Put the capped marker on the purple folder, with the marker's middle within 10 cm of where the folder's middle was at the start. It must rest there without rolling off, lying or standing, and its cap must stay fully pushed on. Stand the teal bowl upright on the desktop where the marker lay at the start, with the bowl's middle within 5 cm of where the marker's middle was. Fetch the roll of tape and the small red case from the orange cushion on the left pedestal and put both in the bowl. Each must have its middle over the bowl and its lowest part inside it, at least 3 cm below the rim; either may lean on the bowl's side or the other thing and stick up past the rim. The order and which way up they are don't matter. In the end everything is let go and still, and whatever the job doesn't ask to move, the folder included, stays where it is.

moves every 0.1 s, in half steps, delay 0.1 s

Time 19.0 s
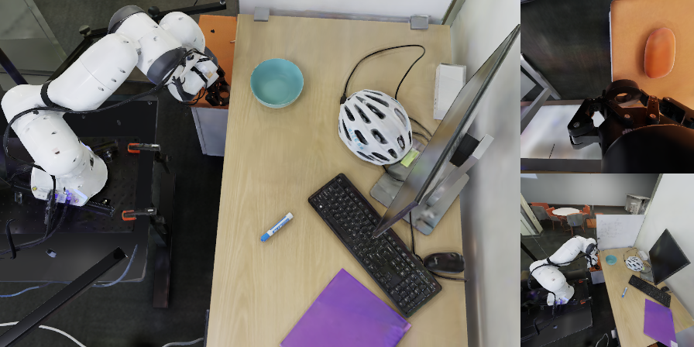C570 R469949488539592492513503599074e430790438

R435312474500496519490
R432312471499496517490
R431312467500496515490
R437312468502496512490
R445312467503496510490
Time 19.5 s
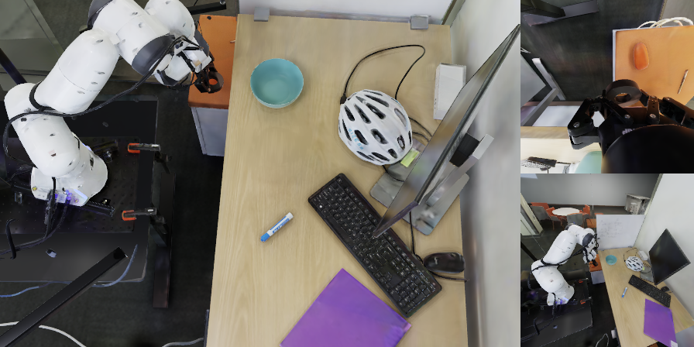C570 R460923486532595491512505599074e427766430

R466310465502496508490
R484310463504496505490
R524322463505496503490
R557334461504496501490
R593366464506496500490
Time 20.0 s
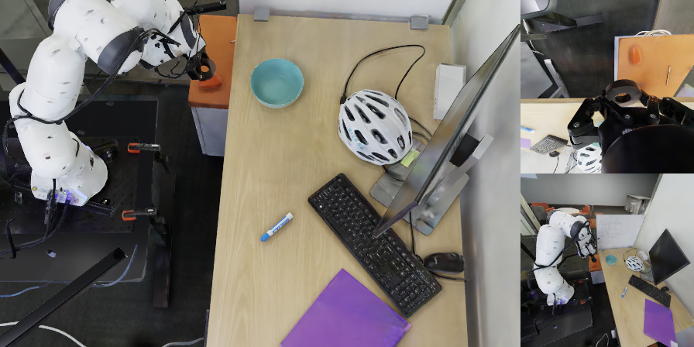C570 R458894480527596492511505599074e416744416

R619396471506496500490
R636432480507496502490
R649458493508496504490
R655478505509496503490
R659494512509498503490
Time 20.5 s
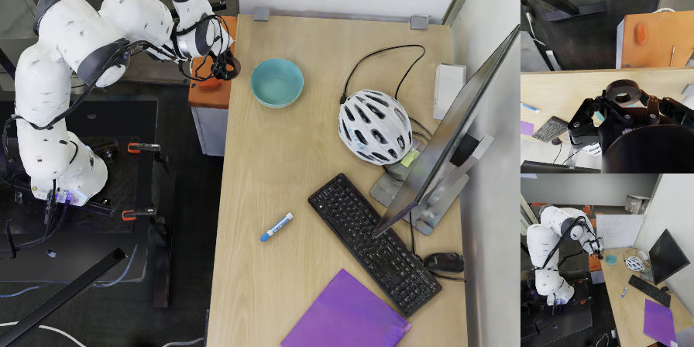C570 R483878471527596493510504599074e414739406

R650504517508498506490
R642508518506498506490
R622506522506498506490
R608504522506498505490
R574500523505498503490
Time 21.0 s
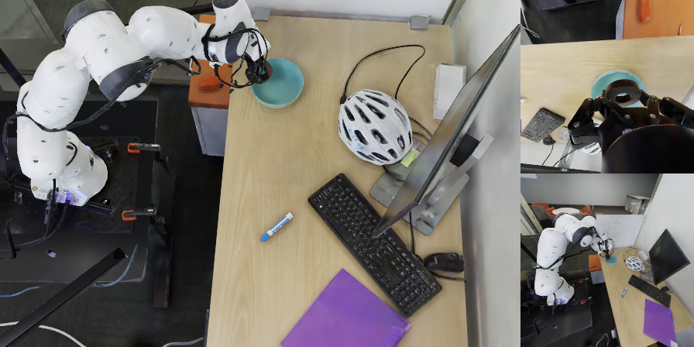C570 R505880469524597495510503600074e424746404

R549494522504498501490
R528490523
R521486521
R516484518
R516484518
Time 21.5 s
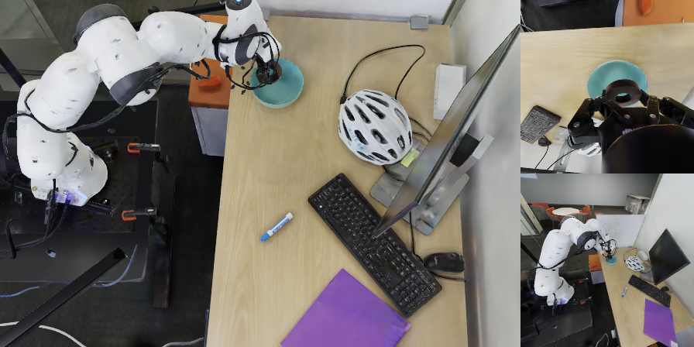C570 R510881470524597496509502600074e428750404

R514488517
R508492512
R502498508
hold
hold
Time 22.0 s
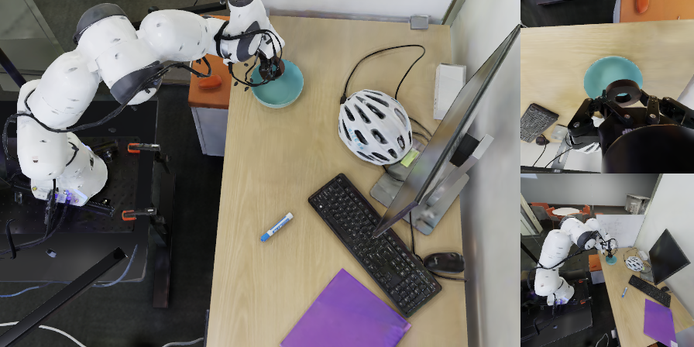C570 R511879472524597497509501600074e428750405

hold
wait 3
R508520491
R515540482
R523570474
R533594471
